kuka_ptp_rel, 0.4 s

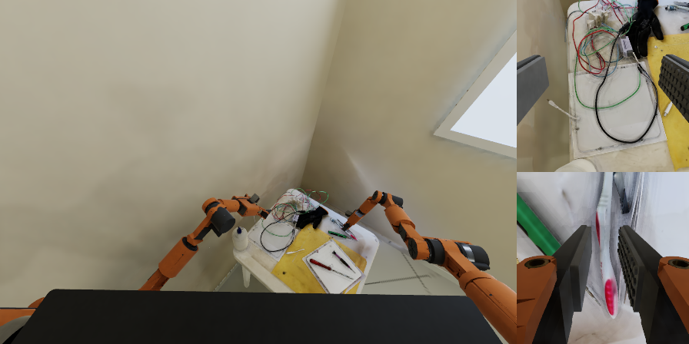R joints 146 -70 -92 -9 19 64 -58, 562 -493 37, 8 5 -100, 58 -81 0, 19. L joints -98 -103 138 -104 5 74 -2, 520 -16 304, 49 -50 -71, -71 -70 0, 73. Torso joints 119. Base. Camera 56 -2 974, 72 1 -70, 2 -100 -1

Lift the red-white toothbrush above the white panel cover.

R: PTP_REL {A1 1.62, A2 -0.28, A3 -3.83, A4 3.85, A5 3.02, A6 -1.83, A7 0.40}
R: GRIP(20.4)
